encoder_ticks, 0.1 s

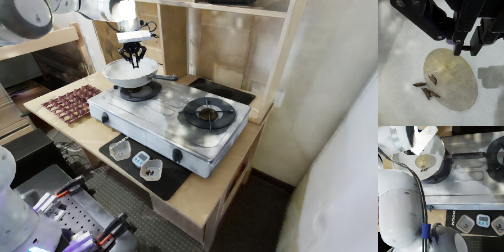R joints 34 44 -18 -66 15 109 -40, 699 299 226, 1 3 -100, 83 -56 -1, 17. Camera 101 -466 624, 61 44 -65, 58 -81 -1
2438,2546,1841,1303,2216,3289,1587,17

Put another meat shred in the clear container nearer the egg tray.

2434,2561,1834,1369,2201,3222,1604,16
